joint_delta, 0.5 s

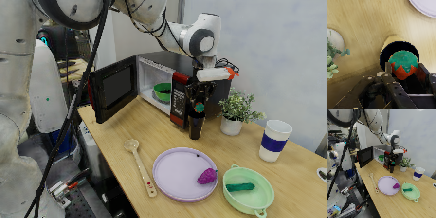R joints -28 24 26 -100 -10 122 -64, 653 -61 186, 0 0 -100, -89 46 0, 43. Camera 58 -473 572, 59 63 -50, 73 -68 1

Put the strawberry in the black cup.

R503518496484487531509460
